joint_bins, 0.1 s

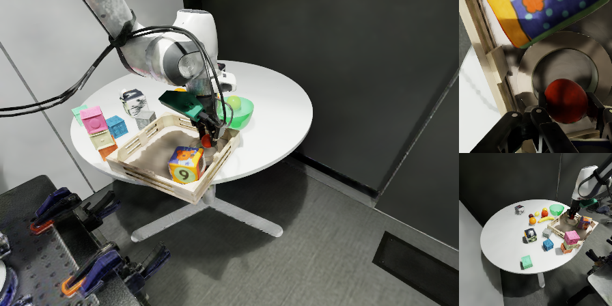R joints -6 34 6 -120 -7 153 6, 581 8 55, 0 1 -100, 1 100 1, 42. Camera 207 -418 487, 56 51 -66, 66 -75 -2

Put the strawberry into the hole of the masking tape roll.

128 128 128 128 128 128 128 6
